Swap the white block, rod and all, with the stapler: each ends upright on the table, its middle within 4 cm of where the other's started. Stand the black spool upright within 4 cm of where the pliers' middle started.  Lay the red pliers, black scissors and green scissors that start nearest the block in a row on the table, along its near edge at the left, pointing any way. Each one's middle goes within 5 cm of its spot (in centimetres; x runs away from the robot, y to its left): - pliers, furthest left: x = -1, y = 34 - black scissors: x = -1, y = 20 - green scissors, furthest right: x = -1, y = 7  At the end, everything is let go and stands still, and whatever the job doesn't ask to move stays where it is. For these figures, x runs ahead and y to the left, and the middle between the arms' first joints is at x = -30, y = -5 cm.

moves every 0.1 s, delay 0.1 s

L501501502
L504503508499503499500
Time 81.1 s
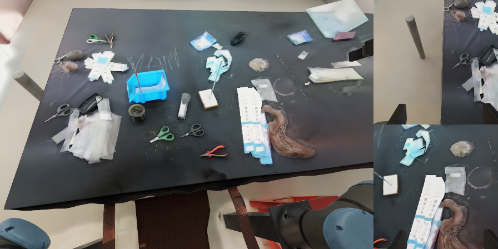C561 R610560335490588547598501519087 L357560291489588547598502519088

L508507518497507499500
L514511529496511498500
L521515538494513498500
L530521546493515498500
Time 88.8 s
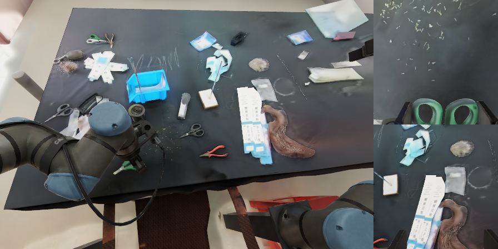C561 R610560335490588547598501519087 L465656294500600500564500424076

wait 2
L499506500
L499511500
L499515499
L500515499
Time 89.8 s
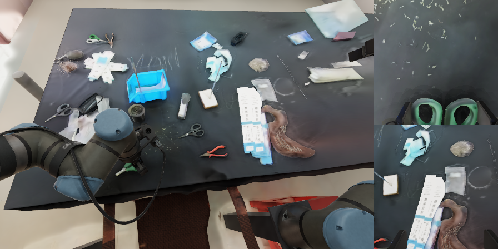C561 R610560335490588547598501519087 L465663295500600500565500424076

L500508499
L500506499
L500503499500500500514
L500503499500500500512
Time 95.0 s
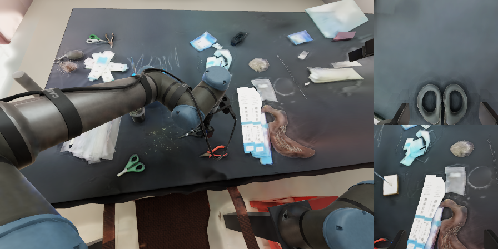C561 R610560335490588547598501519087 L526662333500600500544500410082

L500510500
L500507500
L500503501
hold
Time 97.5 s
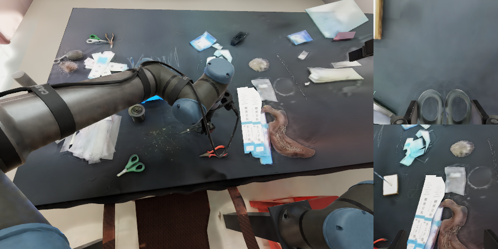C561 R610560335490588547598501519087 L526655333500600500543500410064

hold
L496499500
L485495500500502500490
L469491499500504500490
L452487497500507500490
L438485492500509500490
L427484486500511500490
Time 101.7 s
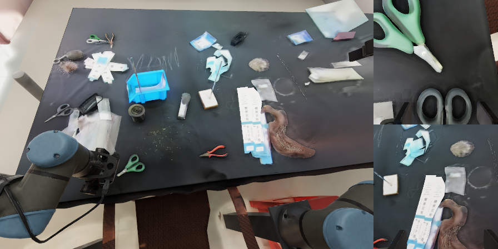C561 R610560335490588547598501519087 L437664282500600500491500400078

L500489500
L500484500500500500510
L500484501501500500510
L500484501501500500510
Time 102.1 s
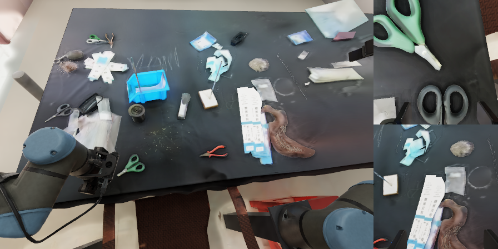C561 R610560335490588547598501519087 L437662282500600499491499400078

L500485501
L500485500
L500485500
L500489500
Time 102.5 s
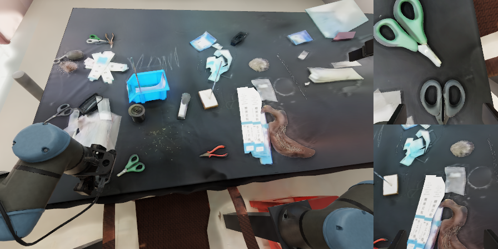C561 R610560335490588547598501519087 L437656282500600500491500400087

L500495501
hold
hold
L504498504
L514495513501498499500
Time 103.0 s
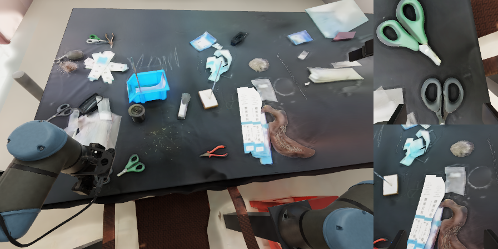C561 R610560335490588547598501519087 L437654282500600500491500400087

L531492526501496498500
L549490537502493496500
L567489544502492496500
L583489546502491495500
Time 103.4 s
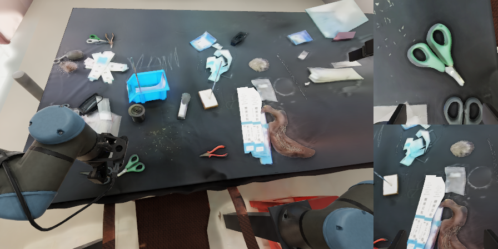C561 R610560335490588547598501519087 L449650292503600503497503400087

L599492544502490494500
L610496537501489492500
L617501526501489492500
L618504515500490492500
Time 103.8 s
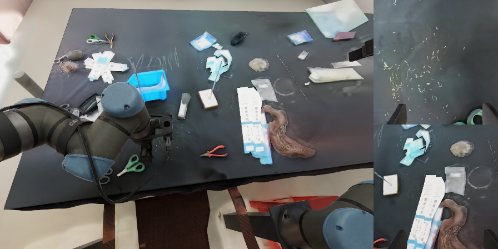C561 R610560335490588547598501519087 L485648308511599506510505401087

L615508504499491493500
L605510496498492493500
L590511489497493495500
L568510487498495496500
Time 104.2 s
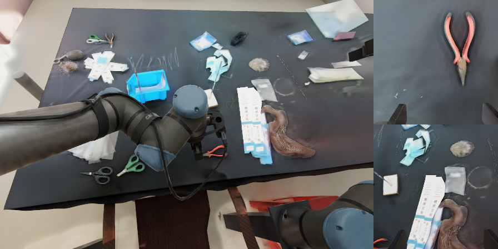C561 R610560335490588547598501519087 L525650310519598507522502402087

L543507490498497498500
L519504495
L505501498
hold
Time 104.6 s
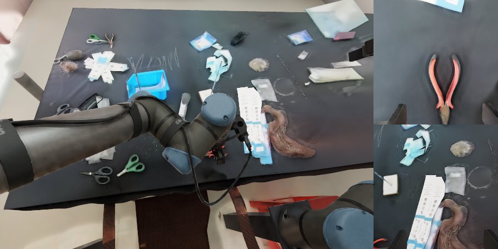C561 R610560335490588547598501519087 L540652307522597506525500403087

hold
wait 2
L501506498500501500467
L502511498500501500467
L502516498500501500468
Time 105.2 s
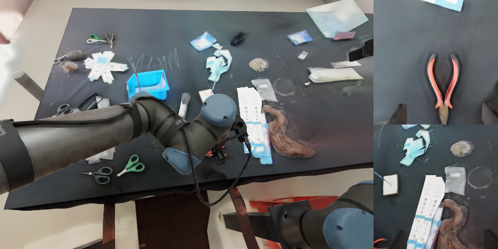C561 R610560335490588547598501519087 L540653307522597505525500403079

L501516498500501500484
L500516499
L500516500
L500515500
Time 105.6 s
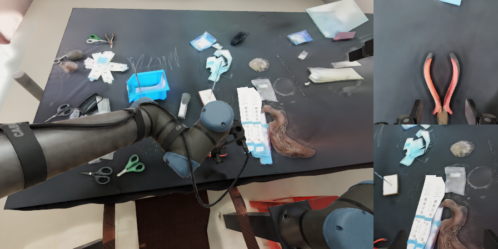C561 R610560335490588547598501519087 L540658306522597505524500403054

L500515500
L500511500
L500509500
L500504500
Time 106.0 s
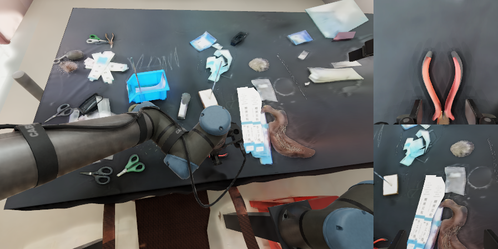C561 R610560335490588547598501519087 L540663306522597505524500403054

L500502500
L500501500500500500461
L500500500500500500461
L500500500500500500463
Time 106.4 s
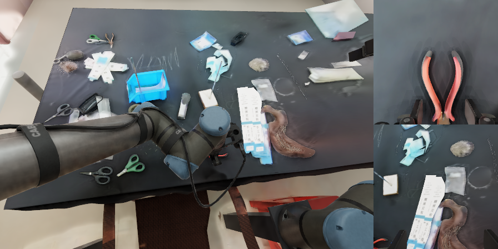C561 R610560335490588547598501519087 L540663306522597505524500403053

L500500500500500500479
L500500500500500500489
L500500500500500500489
L500495500500500500489
L500490500
L500485500
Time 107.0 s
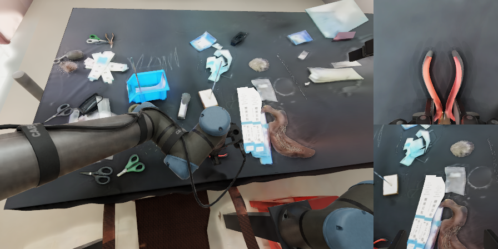C561 R610560335490588547598501519087 L540663306522598505524500403027

L501482501
L501482501
L501482501
L501482501
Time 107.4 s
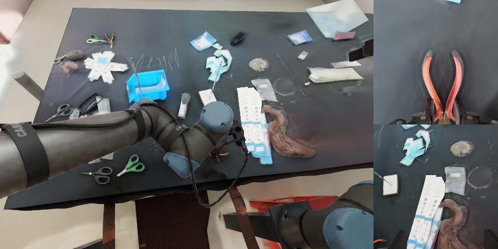C561 R610560335490588547598501519087 L540658306521598505524500403027

L501483501
L500488501
L500493500
L500497500
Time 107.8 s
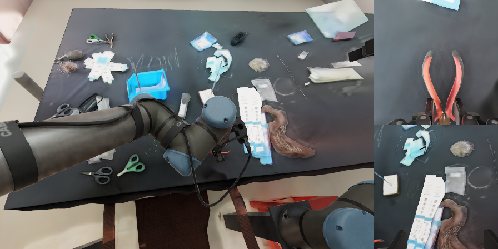C561 R610560335490588547598501519087 L540654306522598505524500403027

L500498500
L500498501
L500498501
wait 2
L495498503
L480494512500498500490
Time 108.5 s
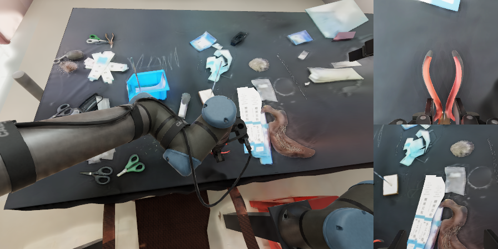C561 R610560335490588547598501519087 L540653306522597505524500403027

L457489524
L432485534500496501490
L410481538500495501490
L390479538500493501490
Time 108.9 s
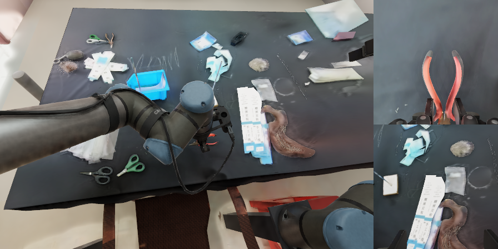C561 R610560335490588547598501519087 L527650313521597506526500403027

L374478532500492501490
L364480522499492501490
L359483507499491501490
L359487492499491500490
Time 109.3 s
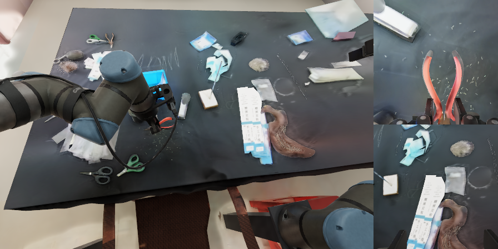C561 R610560335490588547598501519087 L478641325519598508536500407027

L363492475500490500490
L373497461500490500490
L386504449500490500490
L402509442500491500490
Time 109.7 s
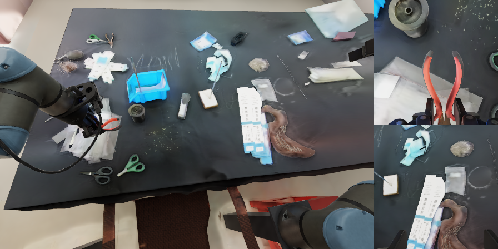C561 R610560335490588547598501519087 L429638315518598510548500412027

L419514438500491499490
L436518438500491499490
L451521442500492499490
L465522448500493499490
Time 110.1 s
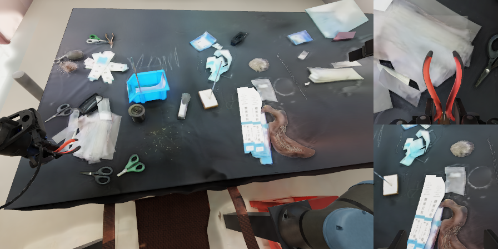C561 R610560335490588547598501519087 L401643293518598512557500418027

L475522456501494499490
L484520465501495499490
L490516474500496500490
L494509485
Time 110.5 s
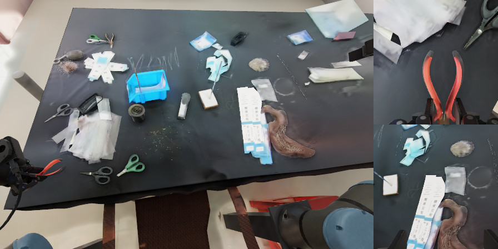C561 R610560335490588547598501519087 L392651278518597514563500422027

L498504493
L499502498
hold
hold
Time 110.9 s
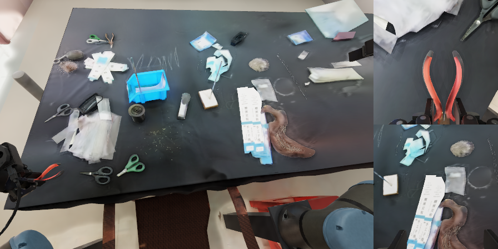C561 R610560335490588547598501519087 L391652275517597514564500423027

hold
L501506499
L501510499
L500514500
L500514500
L500515500
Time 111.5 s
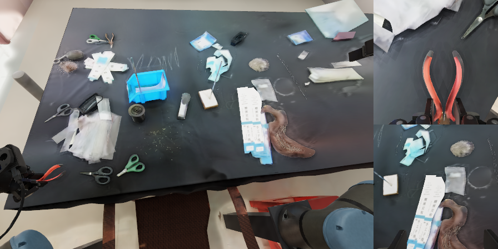C561 R610560335490588547598501519087 L391656275517597514564500423027

L501514499
L500512500
L500511500
L500508500
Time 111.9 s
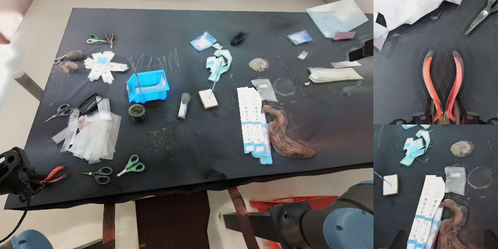C561 R610560335490588547598501519087 L391660275517597514564500423027

L501505499
L501502500500500500517
L500502500500500500517
L500501500500500500517
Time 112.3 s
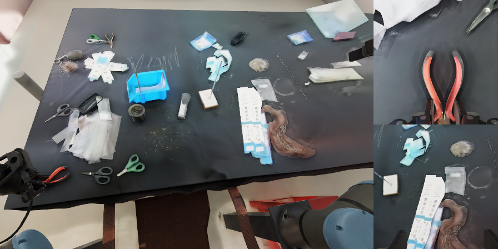C561 R610560335490588547598501519087 L391662275517597514564500423032

L500501499500500500508
L500495500
L500489500
L500484501500500500540
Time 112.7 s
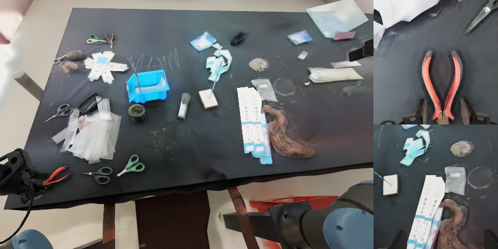C561 R610560335490588547598501519087 L391662275517597514564500423044

L500484500500500500540
L500485500500500500540
L500484500501500500529
L500484501501500500517
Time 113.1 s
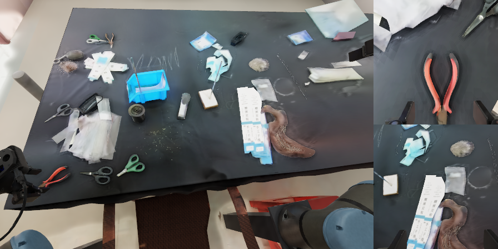C561 R610560335490588547598501519087 L391656275517597514564500423077

L500484501500500500505
L499490501
L499496500
hold
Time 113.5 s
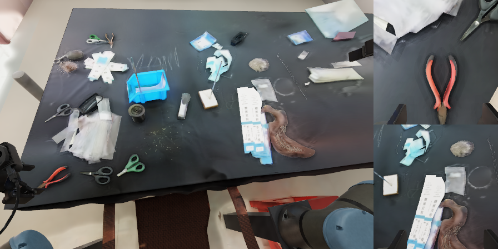C561 R610560335490588547598501519087 L391651275517597514564500423087

hold
L501497506501500500500
L504491522503499500500
L511484547506499499500
L522479571508498497500
L539478589510499495500
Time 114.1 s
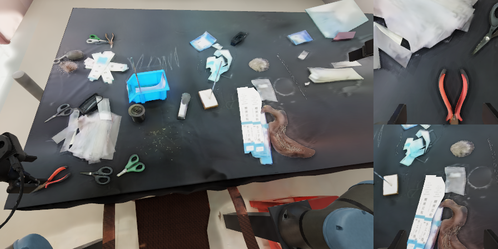C561 R610560335490588547598501519087 L393648286518597519565503424087

L559481598511499492500
L580488599511500489500
L597495591509501487500
L607502577507502486500
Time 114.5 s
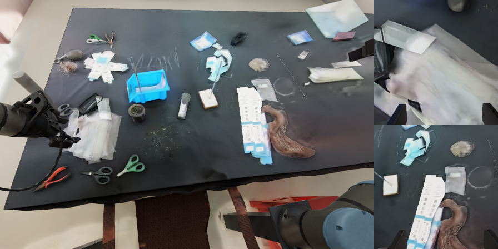C561 R610560335490588547598501519087 L415642320527591532566506425087

L605507557504503487500
L590510537503502489500
L559508520501502493500
L527504507501501497500
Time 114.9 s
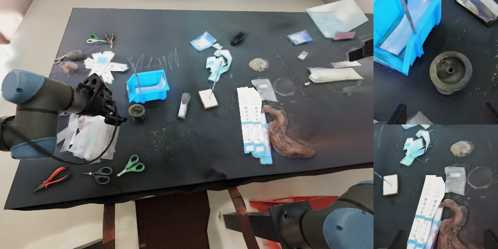C561 R610560335490588547598501519087 L447643340540584536565501424087

L507501502
hold
hold
hold
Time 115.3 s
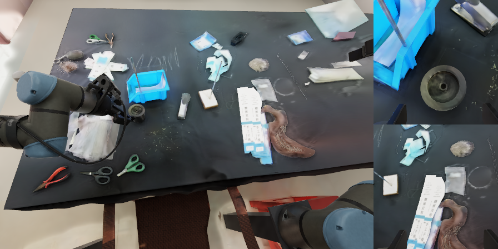C561 R610560335490588547598501519087 L454644341543583536564500423087

hold
L503505502
L506509505
L508513506
L508513506
L506510504
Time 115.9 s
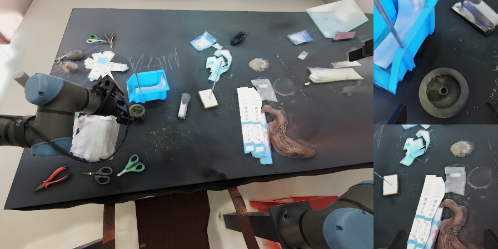C561 R610560335490588547598501519087 L456648343543583536564500423087

L504507504
L503505503
L503505503
L503505502
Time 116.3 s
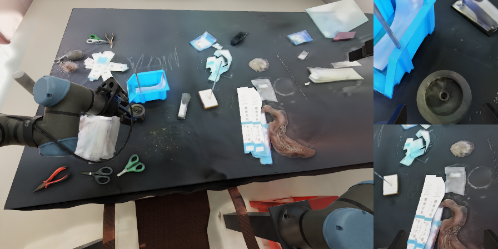C561 R610560335490588547598501519087 L458650344543583536564500423087

L502505502
L502505502
L503505503
L503505503
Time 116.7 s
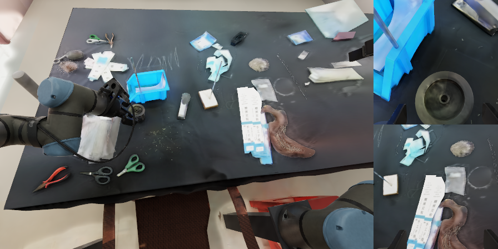C561 R610560335490588547598501519087 L458652345543583536564500423087

L503505502
L502505502
L503505502
L503505503
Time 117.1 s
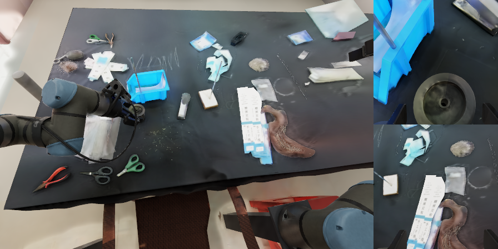C561 R610560335490588547598501519087 L459654346543583536564500423087

L503505502
L503505503
L503505502
L502503502500500500460
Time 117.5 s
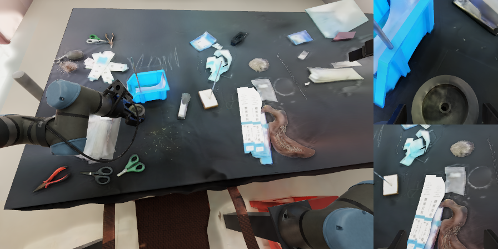C561 R610560335490588547598501519087 L460656346543583536564500423087

L501502501500500500460
L500501501500500500460
L500501500500500500476
L500500500499500500489
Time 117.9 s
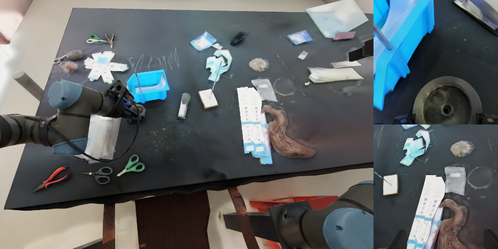C561 R610560335490588547598501519087 L461657347543583536564500423058

L500500500499500500489
L500495500500500500489
L500490499
L500485499
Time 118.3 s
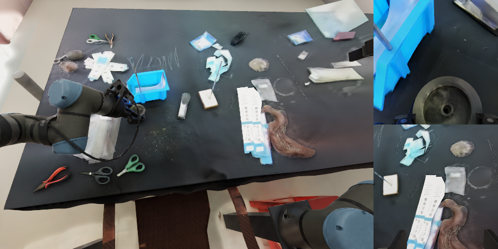C561 R610560335490588547598501519087 L461656347543583536564500423058

L500484500
L500483501
L500483501
L500483500
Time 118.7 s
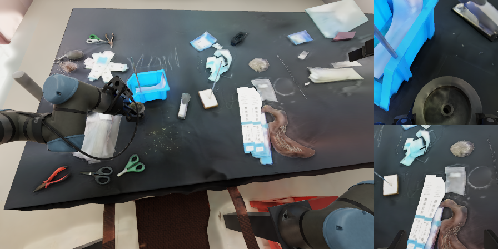C561 R610560335490588547598501519087 L461651347543583536564500423058

L500483500
L500483501
L500483501
L500488501
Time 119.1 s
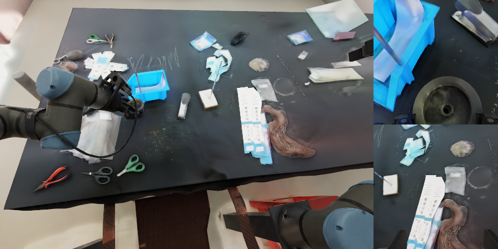C561 R610560335490588547598501519087 L461645347543583536564500423058

L500494500
hold
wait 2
L511499498500502500490
L543499491500507500490
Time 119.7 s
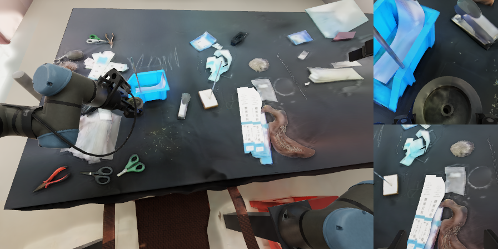C561 R610560335490588547598501519087 L461644347543583536564500423058

L586501479500515500490
L623504461499521500490
L642506442499526500490
L595504457500517500490
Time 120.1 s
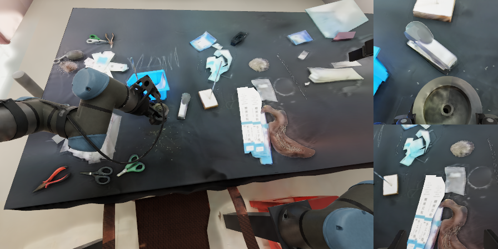C561 R610560335490588547598501519087 L493644338549583527548500412058

L592505448500517500490
L592505439500517500490
L609506421500521500490
L569505443500514500490
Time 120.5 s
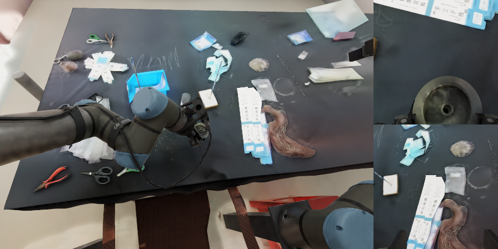C561 R610560335490588547598501519087 L530645317554583515526500403058

L530503473500506500490
L507502493
L500501500
hold
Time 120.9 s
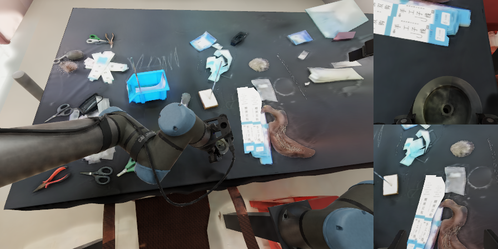C561 R610560335490588547598501519087 L543646306555583510517500402058

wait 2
L500506501
L500510501
L500514500
L500514500
L500515500
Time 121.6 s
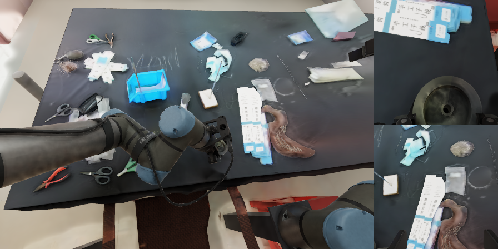C561 R610560335490588547598501519087 L543649306555583510517500402058

L500514500
L499513500
L499512499
L499508500
